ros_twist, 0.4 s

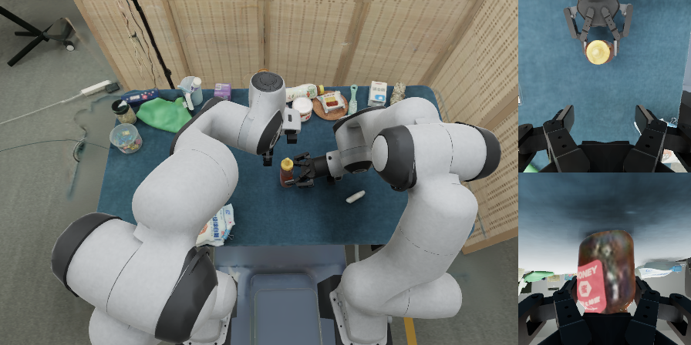R 420 -33 60, -5 92 -40, -100 -4 5, 58. L 409 45 253, 1 0 -100, -100 -1 -1, 70. Camera -45 53 1088, 42 2 -91, 0 -100 -2

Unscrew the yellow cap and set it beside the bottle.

right_twist: {linear: {x: 0.001, y: -0.001, z: -0.003}, angular: {x: 0.00, y: 0.00, z: 0.00}}
right_gripper: {position: 0.018}
left_twist: {linear: {x: 0.006, y: -0.011, z: -0.003}, angular: {x: -0.01, y: 0.00, z: 0.01}}
left_gripper: {position: 0.070}
